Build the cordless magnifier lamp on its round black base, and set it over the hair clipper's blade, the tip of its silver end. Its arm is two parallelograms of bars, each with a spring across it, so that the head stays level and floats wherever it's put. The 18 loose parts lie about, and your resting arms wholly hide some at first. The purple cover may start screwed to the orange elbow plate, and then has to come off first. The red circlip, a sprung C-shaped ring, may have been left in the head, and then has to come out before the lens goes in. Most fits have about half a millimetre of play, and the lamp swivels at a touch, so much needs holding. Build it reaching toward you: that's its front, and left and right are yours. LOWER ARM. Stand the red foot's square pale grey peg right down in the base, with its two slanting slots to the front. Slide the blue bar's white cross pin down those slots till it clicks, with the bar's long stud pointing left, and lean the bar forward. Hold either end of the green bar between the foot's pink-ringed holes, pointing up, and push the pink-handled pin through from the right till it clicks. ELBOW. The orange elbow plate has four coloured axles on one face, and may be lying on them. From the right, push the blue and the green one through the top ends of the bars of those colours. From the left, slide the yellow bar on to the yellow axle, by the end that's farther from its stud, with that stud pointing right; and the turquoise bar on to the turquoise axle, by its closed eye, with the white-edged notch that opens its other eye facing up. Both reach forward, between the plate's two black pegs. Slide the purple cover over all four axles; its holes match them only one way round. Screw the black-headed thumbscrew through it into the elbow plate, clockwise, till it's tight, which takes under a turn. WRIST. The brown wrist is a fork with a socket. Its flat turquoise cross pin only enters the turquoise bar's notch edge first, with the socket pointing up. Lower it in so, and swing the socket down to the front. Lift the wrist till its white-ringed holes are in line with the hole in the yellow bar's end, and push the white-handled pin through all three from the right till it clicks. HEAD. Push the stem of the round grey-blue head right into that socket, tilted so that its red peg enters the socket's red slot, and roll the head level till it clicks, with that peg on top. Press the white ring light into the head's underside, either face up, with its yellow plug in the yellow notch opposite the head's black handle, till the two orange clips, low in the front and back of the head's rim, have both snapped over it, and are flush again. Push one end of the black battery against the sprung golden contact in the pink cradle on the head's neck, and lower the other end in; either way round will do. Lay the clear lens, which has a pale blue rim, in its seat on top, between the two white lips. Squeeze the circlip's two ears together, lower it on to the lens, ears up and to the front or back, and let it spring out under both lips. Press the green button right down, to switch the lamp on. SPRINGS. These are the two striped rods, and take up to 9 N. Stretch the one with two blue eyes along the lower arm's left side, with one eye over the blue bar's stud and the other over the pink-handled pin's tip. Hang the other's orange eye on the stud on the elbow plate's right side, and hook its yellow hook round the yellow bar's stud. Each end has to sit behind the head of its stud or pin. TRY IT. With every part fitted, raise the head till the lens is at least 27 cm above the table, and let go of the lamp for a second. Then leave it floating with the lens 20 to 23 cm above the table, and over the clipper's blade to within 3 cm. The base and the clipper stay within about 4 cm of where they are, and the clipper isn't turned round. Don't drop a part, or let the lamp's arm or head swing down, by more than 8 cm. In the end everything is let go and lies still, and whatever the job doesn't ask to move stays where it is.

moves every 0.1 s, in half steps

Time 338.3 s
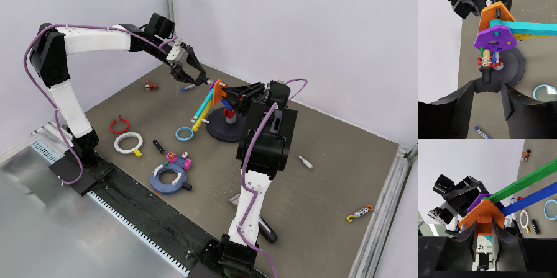C547 R511639433436501577500600499021 L490633447587539470452555432043

L491506486495506505490
L491506486495504505490
L492506488495504505490
L494504489495504503490
